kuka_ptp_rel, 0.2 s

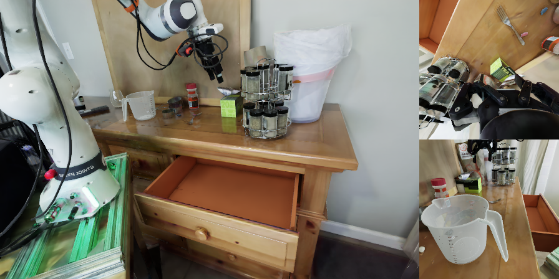R joints -1 -3 27 -133 -11 144 33, 515 230 173, 29 0 -96, -3 100 -1, 84. Camera 217 -590 350, 25 85 -46, 94 -32 -10

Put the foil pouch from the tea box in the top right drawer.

PTP_REL {A1 0.10, A2 0.89, A3 0.28, A4 1.08, A5 -1.70, A6 -0.33, A7 2.03}
GRIP(84.2)
